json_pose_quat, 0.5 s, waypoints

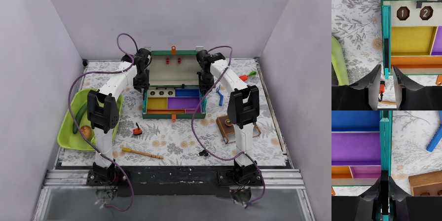R 409 -162 117, 21 -1 -98, 0 -100 1, 7. L 417 155 143, 34 1 -94, -1 -100 -1, 20. Camera -209 11 972, 51 3 -86, 1 -100 -3
{"right": {"position": [0.409, -0.162, 0.117], "rotation": [0.003, 0.995, -0.001, 0.105], "gripper": 0.007}, "left": {"position": [0.417, 0.155, 0.143], "rotation": [0.006, -0.985, 0.007, -0.171], "gripper": 0.020}}

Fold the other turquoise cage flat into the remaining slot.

{"right": {"position": [0.421, -0.162, 0.115], "rotation": [0.001, 0.995, -0.003, 0.102], "gripper": 0.000}, "left": {"position": [0.417, 0.156, 0.143], "rotation": [0.004, -0.986, 0.005, -0.168]}}
